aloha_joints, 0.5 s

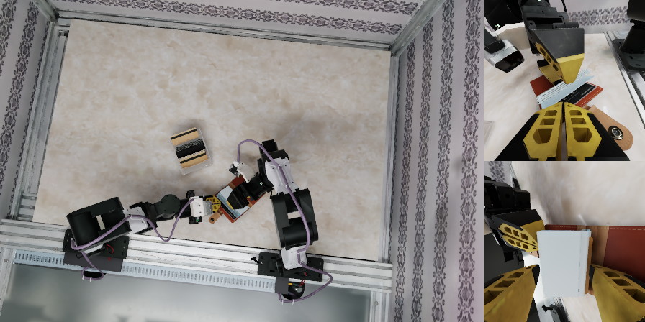R joints 17 108 56 -58 -48 -36, 184 -115 41, -45 63 -64, 50 -42 -76, 66. L joints -58 107 21 64 12 9, 164 -57 48, 26 -89 -37, -96 -25 -8, 0. Camera 55 -150 1451, 18 2 -98, 11 -99 0
[-1.015, 1.863, 0.373, 1.114, 0.213, 0.162, 0.00, 0.291, 1.885, 0.978, -1.012, -0.835, -0.636, 0.71]

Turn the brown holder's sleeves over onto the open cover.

[-1.015, 1.912, 0.386, 1.149, 0.209, 0.165, 0.00, 0.294, 1.886, 0.975, -1.021, -0.821, -0.621, 0.70]
